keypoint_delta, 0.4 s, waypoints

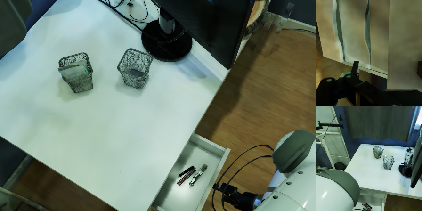R 227 1292 272, -70 59 41, -50 -81 32, 88. Camera 1051, 0 90 44, 100 0 0

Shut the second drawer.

R396501557496498502496496495
